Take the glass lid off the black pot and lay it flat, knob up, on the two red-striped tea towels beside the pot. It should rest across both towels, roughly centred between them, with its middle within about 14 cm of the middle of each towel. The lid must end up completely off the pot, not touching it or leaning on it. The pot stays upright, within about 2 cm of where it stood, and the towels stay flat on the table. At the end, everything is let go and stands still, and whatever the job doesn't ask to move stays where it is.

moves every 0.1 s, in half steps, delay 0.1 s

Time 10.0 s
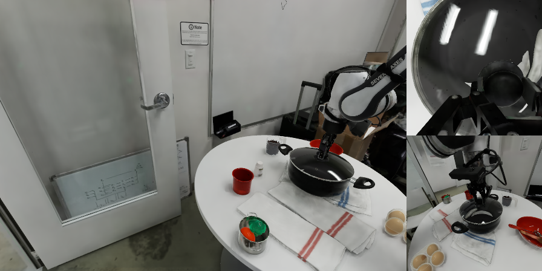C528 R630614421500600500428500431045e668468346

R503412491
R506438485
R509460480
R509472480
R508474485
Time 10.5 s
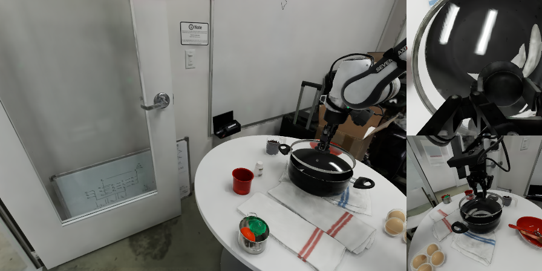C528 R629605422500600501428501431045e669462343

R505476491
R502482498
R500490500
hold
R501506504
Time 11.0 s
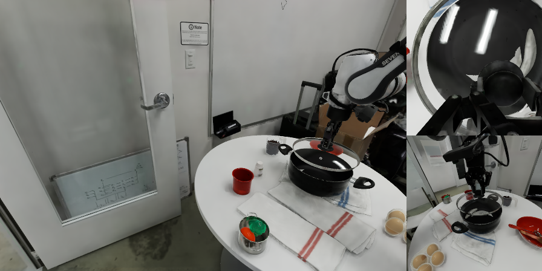C528 R630601420501600500428501431045e670459341

R499508504
R499508504
R497506505
R497506505
R497506505
R497506505
R497506505
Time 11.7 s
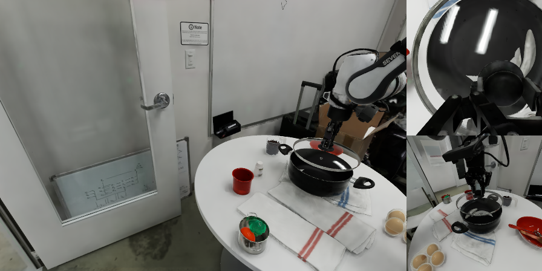C528 R630601420501600500428500431045e671459341

R497504507
R495502507
R495500509
R497500507
R499500504
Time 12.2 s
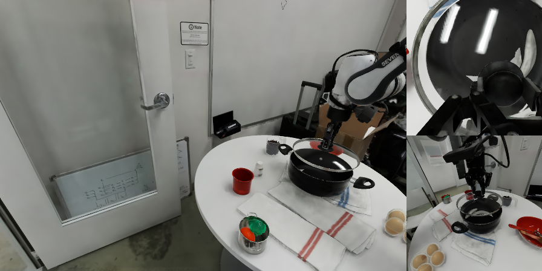C528 R630602420501600500428500431045e671460342

hold
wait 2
R484500474
R468500448
R465500445
R458498428
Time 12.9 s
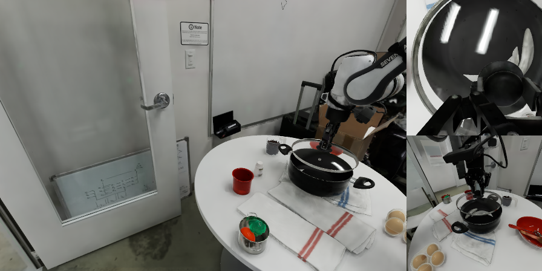C528 R627603418500600499429499430045e669460341

R457492418
R455488408
R467482418
R467480416
R468478414504506499490
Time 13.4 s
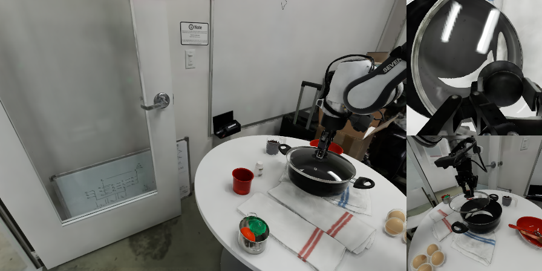C528 R618604407500600498430499429045e665458338

R463480409504506499490
R471480419
R471482418
R469482416
R466482410
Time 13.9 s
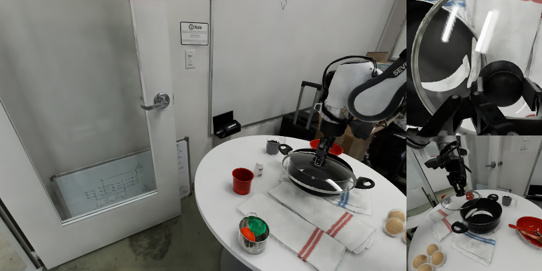C528 R610604394499600498429498429045e662456333

R474482423
R471482419
R471482419
R466482412
R474482425
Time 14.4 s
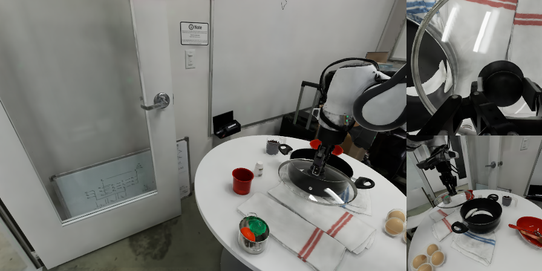C528 R600604379499600498429498430045e657454327

R477502429
R479520432
R479538432
R488534449
R495556468
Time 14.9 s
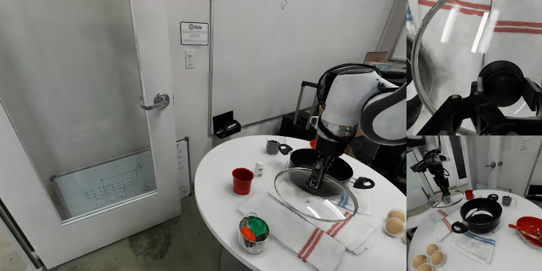C528 R594607368499600498429498430045e653454324

R504572487
R508590499506502497490
R507580505
R503584506
R499580506
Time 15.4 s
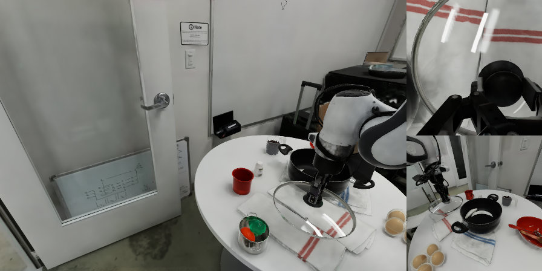C528 R594619364500600498429498430045e648462326

R497576505
R497570505
R497556505
R499546504
R499536504
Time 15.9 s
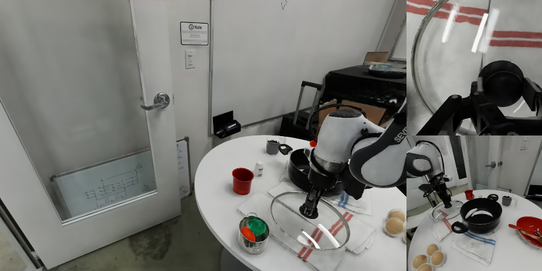C528 R594632364500600498429498430045e643472330

R501528504
R501524504
R500522502
R502520502
R502522502
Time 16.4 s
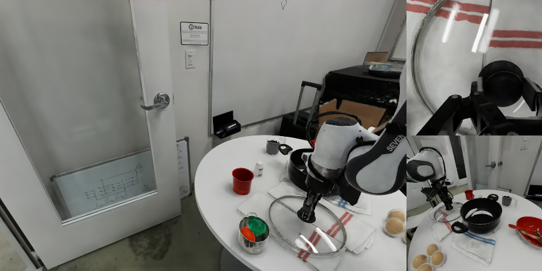C528 R594637365500600498429498430045e641476331

R504518501
R504512501
R504508501
R504508499
R504508499
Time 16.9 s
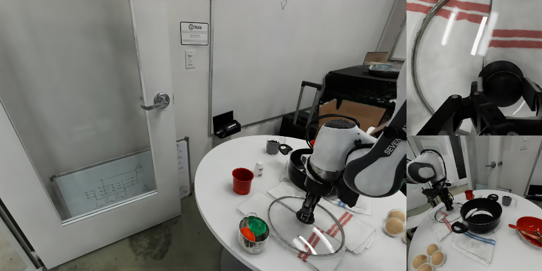C528 R593639365500600498429499430045e640478332

R504506499
R504506499
R506504499
R506504497
R506504497
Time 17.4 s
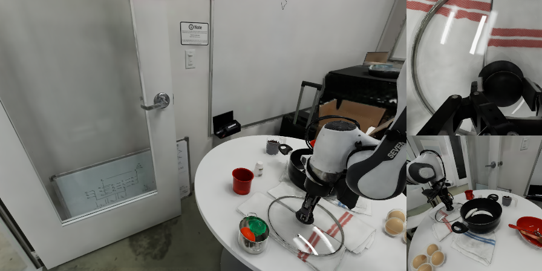C528 R593639365500600500429500430045e639478331

R506504497
R506504497
R506504497
R506504497
R506504497498502498538
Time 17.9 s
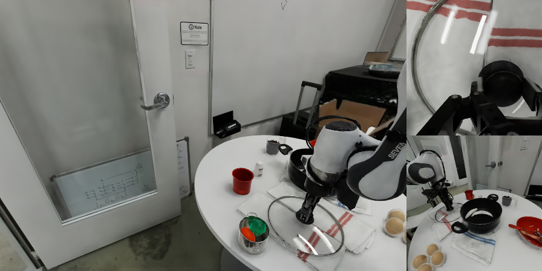C528 R593639365500600501428500430045e639478331

R506504497498500498538
R506504497498500500538
R502500498498500500532
R496494499500500502523
R492490501500498502515
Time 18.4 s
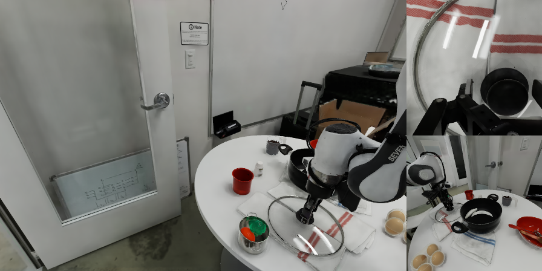C528 R595641365501600500428501431073e639479331

R492490501500498502506
R492490501
R494490501
R494490499
R498494498
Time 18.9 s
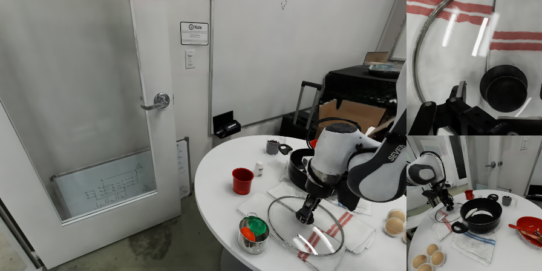C528 R594640365500600500428501431083e639479331

R500496498
R504500497
R506500497
R506466497
R506432497
R506388497
R509354495
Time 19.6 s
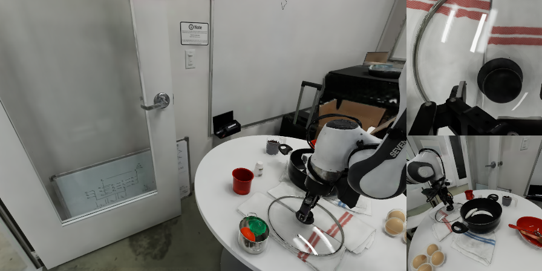C528 R593636366499600501428500431083e641475330

R513350494
R517360491
R520406487
R520448487
R518482487
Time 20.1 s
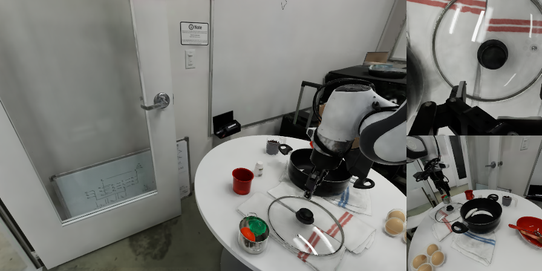C528 R592612366499600502428501430083e649459324

R513500490
R509506493
R505504495
R504502497
hold
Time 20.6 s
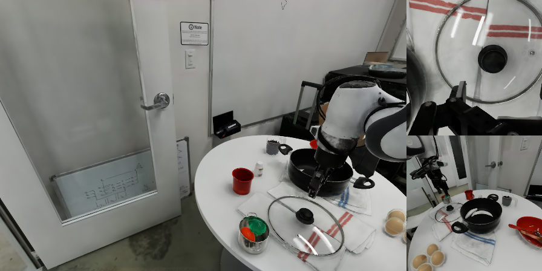C528 R594612365500600501428501430083e650457323

hold
hold
hold
hold
hold
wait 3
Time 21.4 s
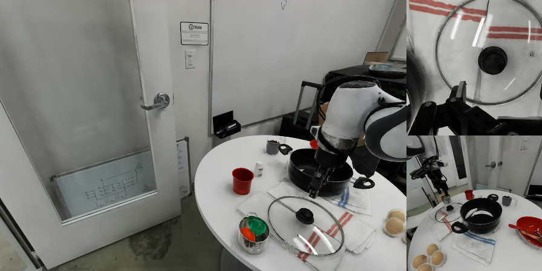C528 R594612365500600500428500430083e650457323

hold
hold
hold
hold
hold
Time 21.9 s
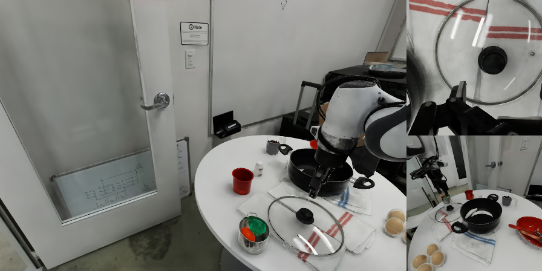C528 R594612365500600500428500430083e650457323

hold
hold
hold
hold
hold
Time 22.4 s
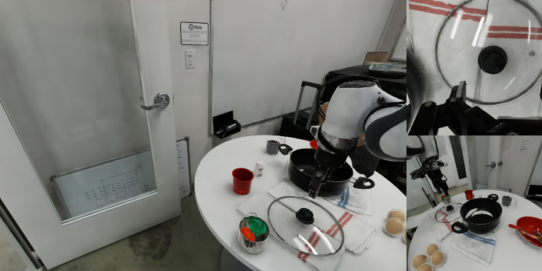C528 R594612365500600500428500430083e650457323

done
